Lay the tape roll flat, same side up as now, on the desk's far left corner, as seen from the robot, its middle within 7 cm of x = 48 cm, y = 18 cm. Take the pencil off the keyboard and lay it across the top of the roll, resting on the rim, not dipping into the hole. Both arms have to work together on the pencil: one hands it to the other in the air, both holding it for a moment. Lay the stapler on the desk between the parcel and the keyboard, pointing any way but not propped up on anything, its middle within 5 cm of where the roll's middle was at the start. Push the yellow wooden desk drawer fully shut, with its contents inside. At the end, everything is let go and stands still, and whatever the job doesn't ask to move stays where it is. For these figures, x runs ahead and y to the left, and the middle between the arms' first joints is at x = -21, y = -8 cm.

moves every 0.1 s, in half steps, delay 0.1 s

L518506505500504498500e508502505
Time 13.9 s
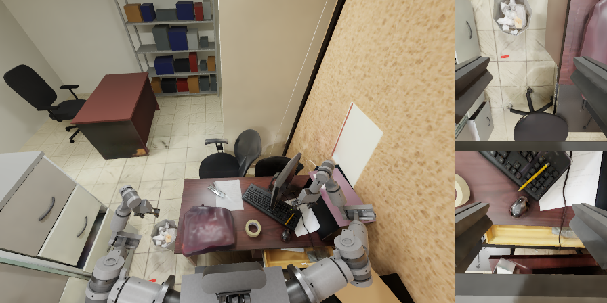C549 R610772367500600499600500507074e657736343 L373781359499600502600500507075e349750318

L567520521498514494500e527504514
R504498500 L630536537499528488500e552506528
L686548541499538482500e576508537
L728554536499544480500e595506541
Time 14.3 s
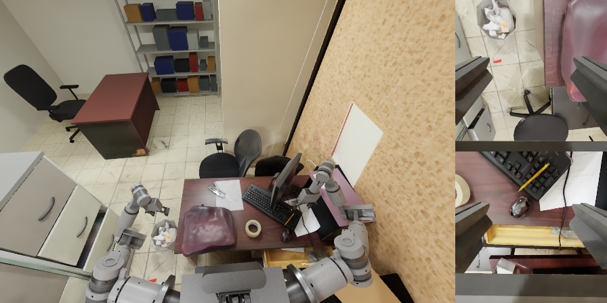C549 R610772367500600499600500507074e656736343 L392787365506600501600494493075e357751322

L753552522501548480500e611500544
L760548502503548482500e617494540
L752544486505546484500e616488534
L726538474507544486500e608484526
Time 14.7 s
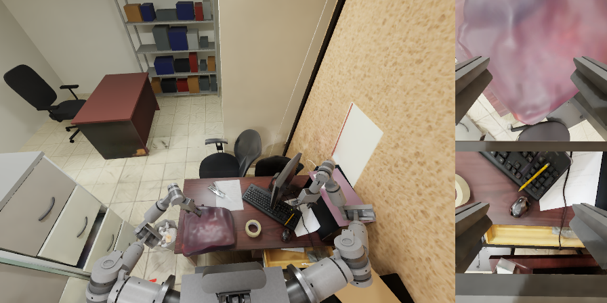C549 R610772367500600499600500507074e656736343 L446798368520598498589481459075e379751330

L689530467509536489500e593484515
L638520470507526492500e572486509
L578512479504516496500e542490505
L529504490502506498500e514496501
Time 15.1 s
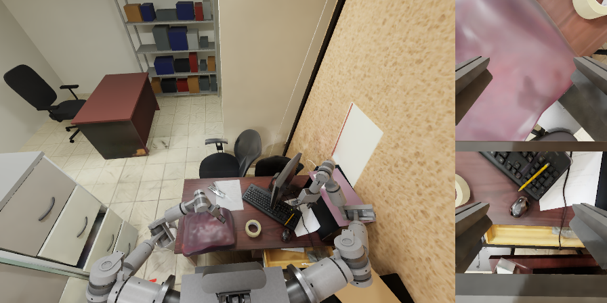C549 R610772367500600499600500507074e656736343 L483804362526596497575478438075e398748333

L504502496
hold
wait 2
L512502499500504498500e504498502
L541510493504508498500e516492505
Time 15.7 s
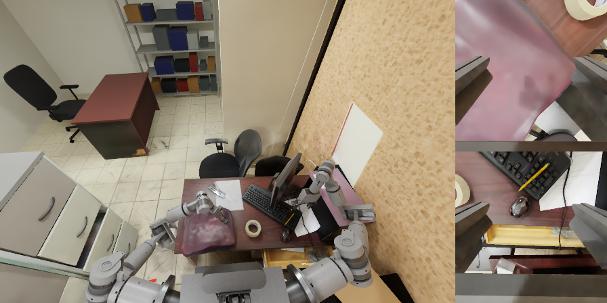C549 R610772367500600499600500507074e656736343 L485804361527596497574478436075e400747333

L575522483508514497500e531484508
L604532475513522493500e545478509
L620538472515526493500e555472510
L625546469517530493500e566466509
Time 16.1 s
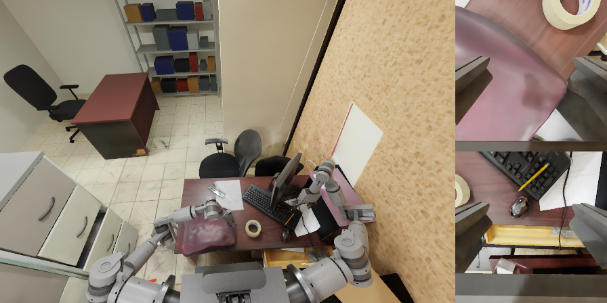C549 R610772367500600499600500507074e656736343 L503810358530595501564480426075e407744335

L623550467521530491500e566464507
L612550470523530492500e564464503
L598546479523530492500e562466498
L581542486521526493500e556470496
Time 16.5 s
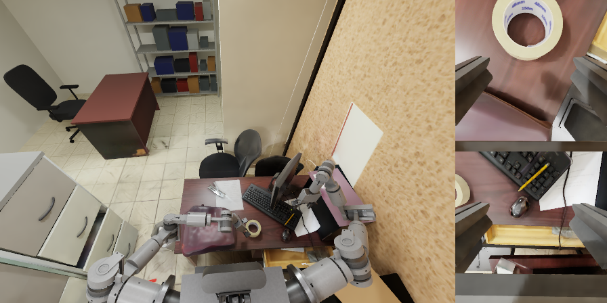C549 R610772367500600499600500507074e656736343 L528821352537593508544490411075e421736336

L565534493519522493500e549474493
L548522497514516495500e534482494
L526512498508510497500e522490496
L510504499e506496498
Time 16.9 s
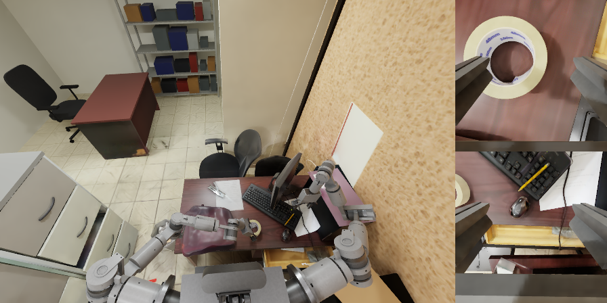C549 R610772367500600499600500507074e656736343 L541828350542590513530500405075e430732335

hold
hold
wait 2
L500510496500500502476
L499522492500500502476
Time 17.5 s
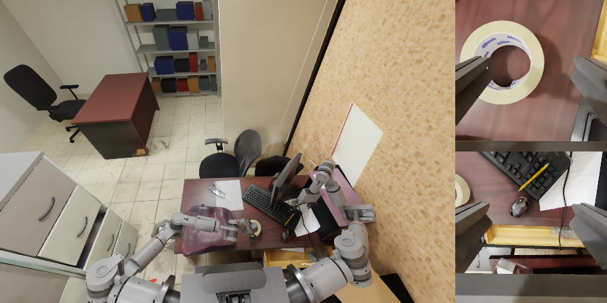C549 R610772367500600499600500507074e656736343 L541828350543589513529500404071e431732335

L499526490498500500484
L499528492
L498522494
L502516496
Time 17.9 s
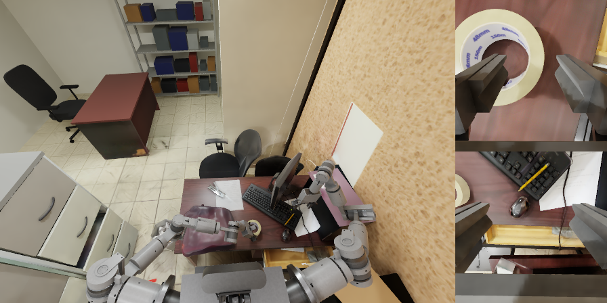C549 R610772367500600499600500507074e656736343 L541833349542590513529500404049e431733333

L506514500e514492497
L508514501e516490497
L508512503
L506514500
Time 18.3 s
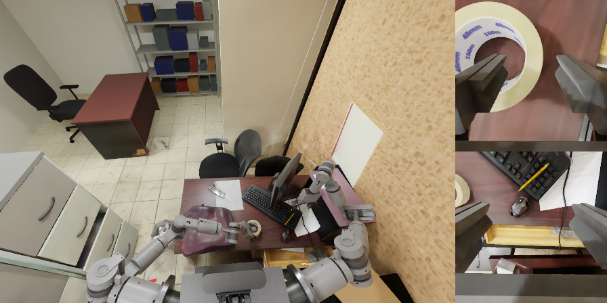C549 R610772367500600499600500507074e656736343 L542837349542590513529500404049e434733332

L506514500
L506514500
L506514500
L504508500500500500460
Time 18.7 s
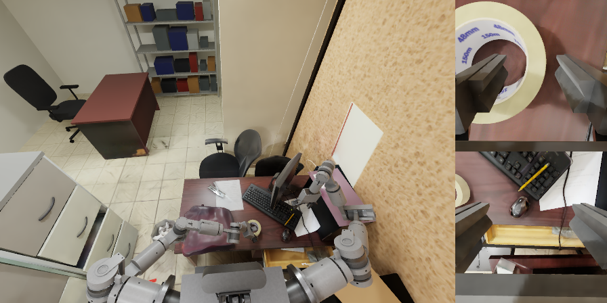C549 R610772367500600499600500507074e656736343 L544839349542590513529500404049e436734330

L502502500500500500460
L500500500500500500463
L500500500500500500481
L500500500500500500481
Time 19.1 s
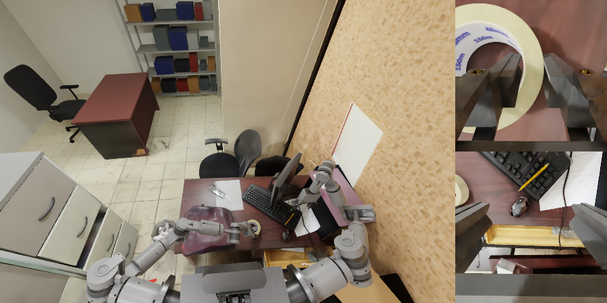C549 R610772367500600499600500507074e656736343 L544840349543590513529500404020e436734329

L500502500500500500481
L500484500
L500464500
L500460500e496468526
L500458504e496466524
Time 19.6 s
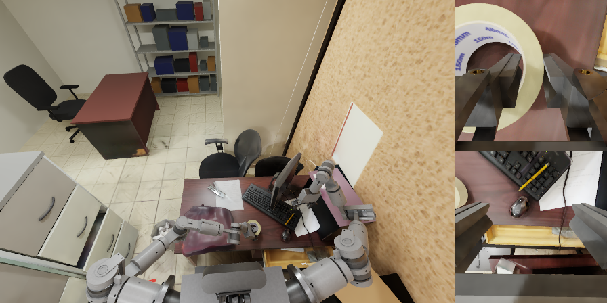C549 R610772367500600499600500507074e656736343 L544836348542590512529499404020e436732331

L481436517500492502490
L462416527500484502490
L449416544502476502490
L436424550500468502490
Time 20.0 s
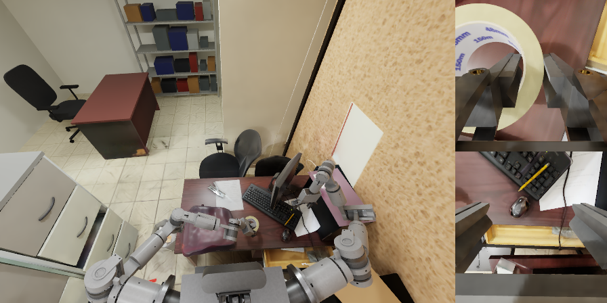C549 R610772367500600499600500507074e656736343 L539822351540590516538499407020e430724339

L432428549500468502490
L434428551500468502490
L464458530500482500490
L491490509
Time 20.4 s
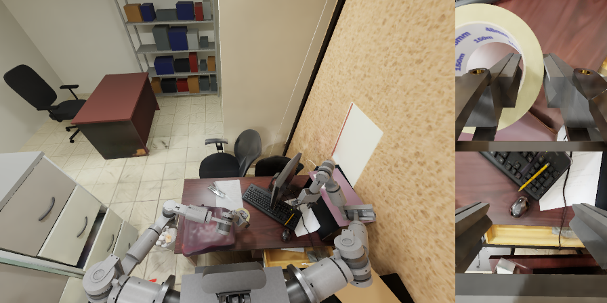C549 R610772367500600499600500507074e656736343 L525807362534591524559499419020e421718346

hold
hold
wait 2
L496498528500492498490e494506500
L475498600501472492490e470526498
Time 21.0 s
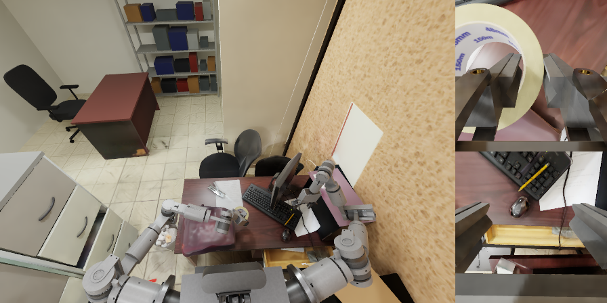C549 R610772367500600499600500507074e656736343 L525806363534591525560499420020e419718347

L429506685501446486490e442552496
L350532742501426488490e419570488
L262570750500416494490e405578479
L340552633500452500490e443546486
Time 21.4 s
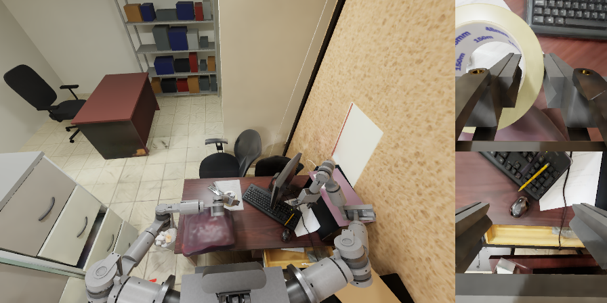C549 R610772367500600499600500507074e656736343 L502810405528587540588493453020e408728345

L310568603498452506490e445542480
L219598620495432508490e426556471
L301570564497458508490e447536480
L350554527497472508490e459526481
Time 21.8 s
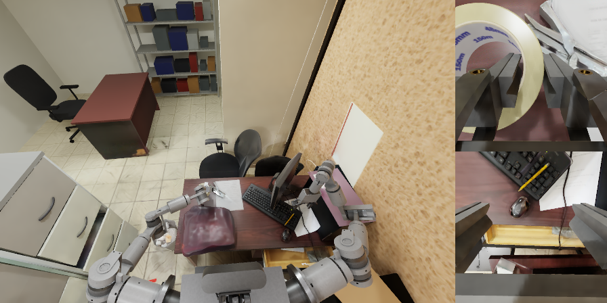C549 R610772367500600499600500507074e656736343 L453826431505589545600498494020e393739340

L362548522498474506490e469522484
L419528506498486504490e481512491
L488504499
hold
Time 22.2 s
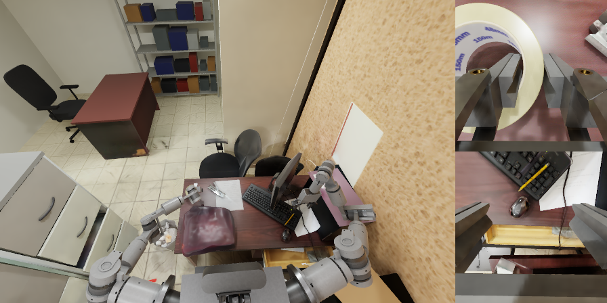C549 R610772367500600499600500507074e656736343 L432834434496590544600501507020e387743338

hold
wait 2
L500508500
L502516500
L502520500
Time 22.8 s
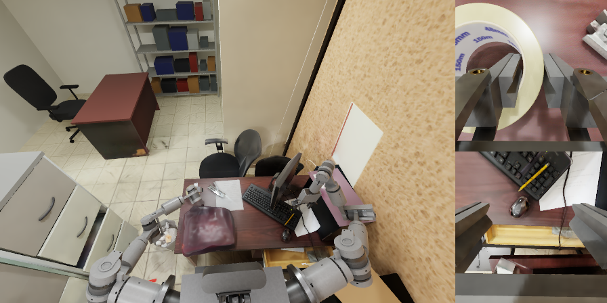C549 R610772367500600499600500507074e656736343 L433834434497590544600500507020e388743338

L500520500
L500516500
L500510500
L500508498
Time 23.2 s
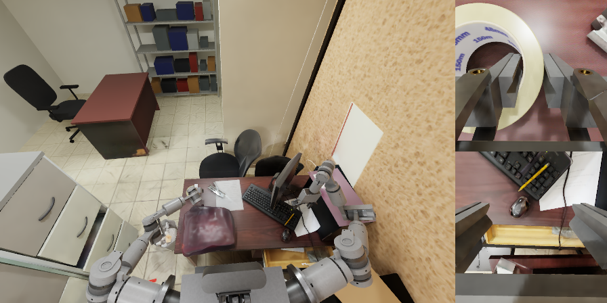C549 R610772367500600499600500507074e656736343 L433838434497590544600500508020e390744337

L500510498
L500508500
L502506500
L500508500
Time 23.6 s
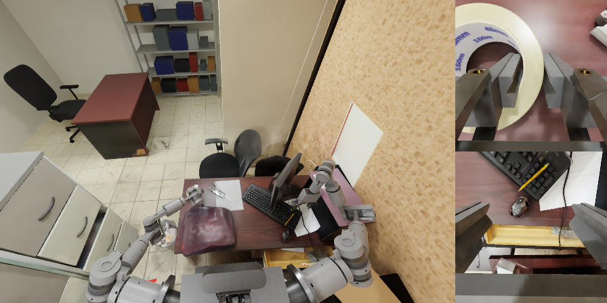C549 R610772367500600499600500507074e656736343 L433840434497590544600500507020e390744337

L500508500
L500508498
L500506500
L500500500
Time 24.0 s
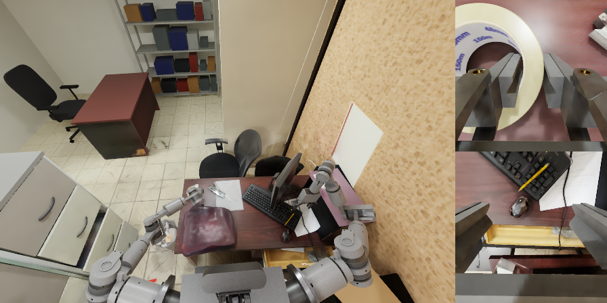C549 R610772367500600499600500507074e656736343 L433840435497589545600500507020e391744337

L500500500
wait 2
L500502498500500500516
L498502498500498500516
L499486490500498500514
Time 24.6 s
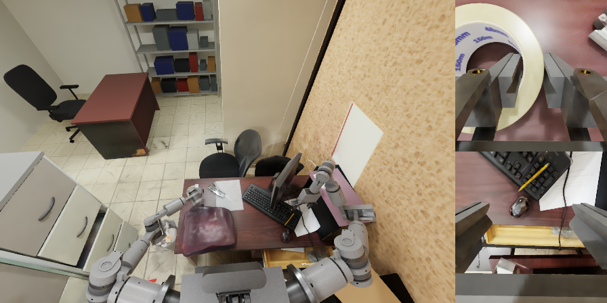C549 R610772367500600499600500507074e656736343 L433840435497589545600500507026e391744337

L501468484500500500505
L502450476
L498438470
L512424469500508500500
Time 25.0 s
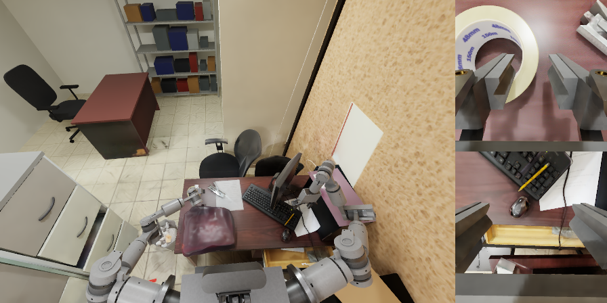C549 R610772367500600499600500507074e656736343 L435832430497589545600500506034e386744337

L528412468502516500500
L545418459504524498500
L556428450504532498500
L556430446506532498500
